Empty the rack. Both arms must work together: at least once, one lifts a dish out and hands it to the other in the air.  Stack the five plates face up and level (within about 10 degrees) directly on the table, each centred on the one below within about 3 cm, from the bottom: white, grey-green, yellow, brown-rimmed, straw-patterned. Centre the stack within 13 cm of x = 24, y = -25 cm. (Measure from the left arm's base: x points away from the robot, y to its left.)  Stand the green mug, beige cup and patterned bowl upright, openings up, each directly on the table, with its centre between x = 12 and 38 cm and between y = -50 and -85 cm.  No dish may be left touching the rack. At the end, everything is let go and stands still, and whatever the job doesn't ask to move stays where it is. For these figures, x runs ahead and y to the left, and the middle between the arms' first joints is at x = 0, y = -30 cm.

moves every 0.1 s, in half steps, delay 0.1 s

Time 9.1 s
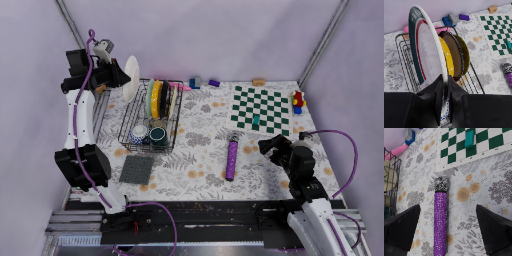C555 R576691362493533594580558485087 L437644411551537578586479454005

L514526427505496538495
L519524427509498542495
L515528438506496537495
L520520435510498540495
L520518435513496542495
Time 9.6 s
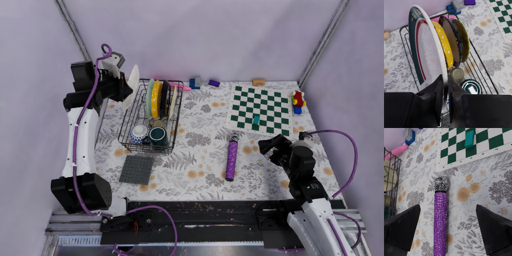C555 R576691362493533594580558485087 L442644396545541580587500451005

L514528445512496539495
L519528442513496538495
L517526443517496541495
L515528453513496538495
L523526450518498538495
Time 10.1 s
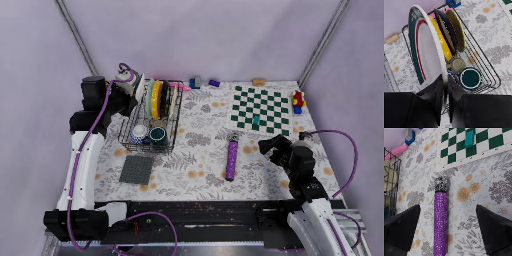C555 R576691362493533594580558485087 L451647381541542581582522446005

L520522453521496539495
L519530456520494537495
L525528455522496536495
L522526458523494535495
L520526462523494535495
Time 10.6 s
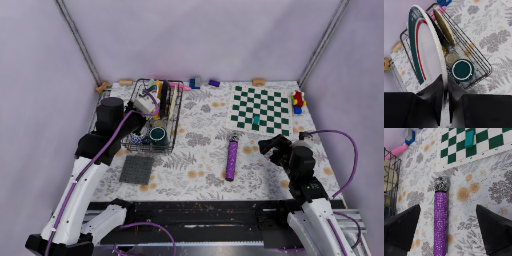C555 R576691362493533594580558485087 L462650368542541581570542442005

L522526463524494533495
L521526466526492532495
L523528465527490534495
L526530466526490532495
L525530468528488531495
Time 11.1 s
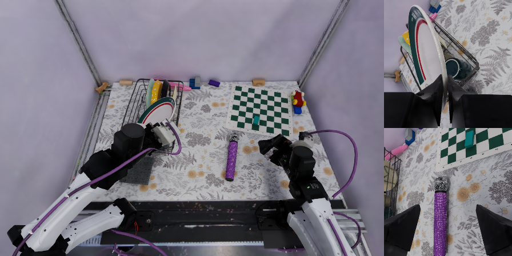C555 R576691362493533594580558485087 L474656354547539579552560439005

L521532470529486528495
L505522487525482521495
L505522487525482519495
L510524484525482519495
L522536472527486525495
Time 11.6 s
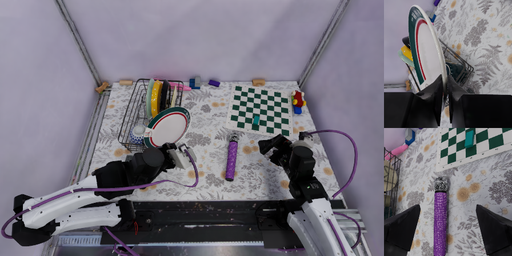C555 R576691362493533594580558485087 L482661345549535580541572443005

L518534478521488521495
L515542484521486521495
L515544484520486519495
L522550472523488520495
L516540477521488517495
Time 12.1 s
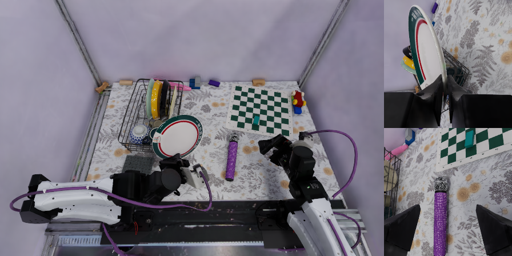C555 R576691362493533594580558485087 L492668336552536577525580446005

L514544482521488517495
L508548485521486517495
L517554479524488518495
L510548484521488517495
L507554488521488517495
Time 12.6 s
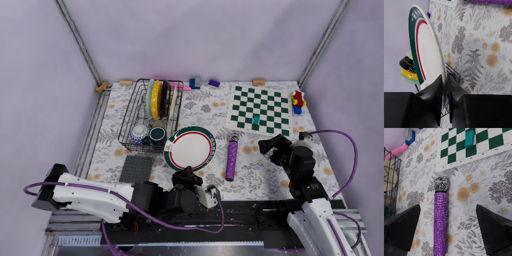C555 R576691362493533594580558485087 L502678328554539575512584448005

L503556492520486515495
L507566488523488516495
L498556492520488515495
L493560499520486515495
L491560504521482512495
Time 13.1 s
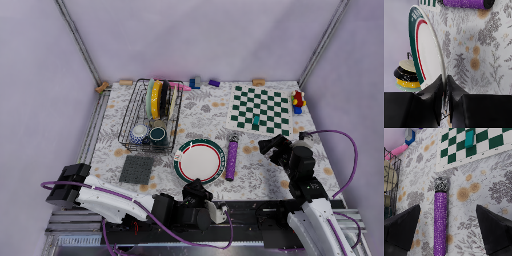C555 R576691362493533594580558485087 L508690323553542573504586448005

L493578503520482515495
L483564506520484515495
L475558512521482512495
L470544516521482508495
L471548518522482509495
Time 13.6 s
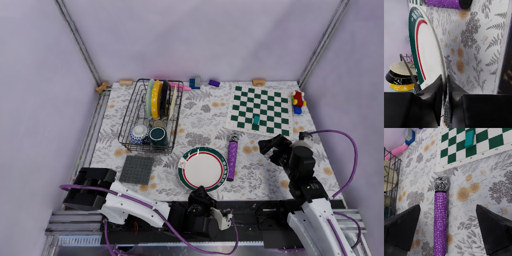C555 R576691362493533594580558485087 L512702321549546574499585448005

L465546519521482512495
L463536520523482511495
L463518520523484507495
L462514522524486509495
L460512523524486509495
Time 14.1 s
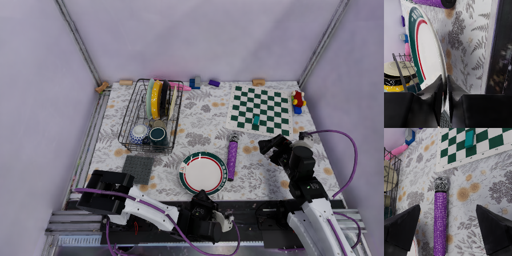C555 R576691362493533594580558485087 L513710320546548575498585447005

L460514523525486510495
L456518523526486512495
L456518523526486512495
L455516526526486512495
L457508525526486512495
